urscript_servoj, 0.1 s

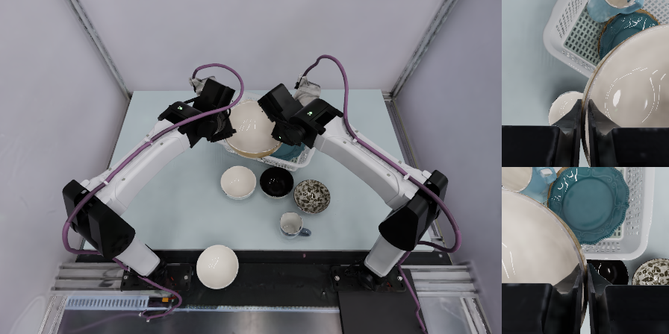R joints 43 100 102 -59 34 57, 351 -68 251, 71 -10 -69, -32 -93 -20, 5. L joints -34 94 92 -49 -21 -42, 366 105 243, 69 -5 -72, 17 -96 23, 7. Camera -119 13 856, 51 2 -86, 1 -100 -2
servoj([0.7509, 1.7434, 1.7757, -1.0292, 0.5937, 0.9931]) # right
rq_move(241) # right
servoj([-0.6011, 1.6364, 1.6052, -0.8487, -0.3583, -0.7326]) # left
rq_move(235) # left

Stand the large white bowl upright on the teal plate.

servoj([0.7513, 1.7379, 1.7698, -1.0128, 0.5902, 0.9933]) # right
rq_move(255) # right
servoj([-0.6006, 1.6409, 1.6159, -0.8621, -0.3535, -0.7366]) # left
rq_move(187) # left
